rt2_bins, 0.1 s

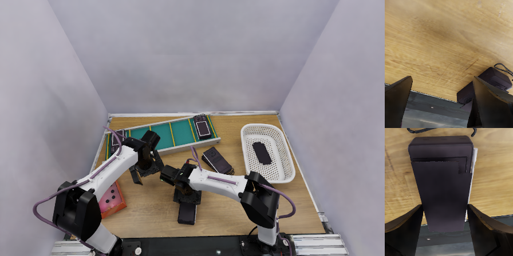R 173 4 66, 15 -5 -99, -17 -99 2, 62. L 272 168 117, 13 7 -99, 41 -91 -1, 86. Camera -66 -8 887, 62 -3 -78, -5 -100 -1

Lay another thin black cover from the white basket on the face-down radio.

0 128 128 128 128 128 128 98 128 128 128 128 127 128 0
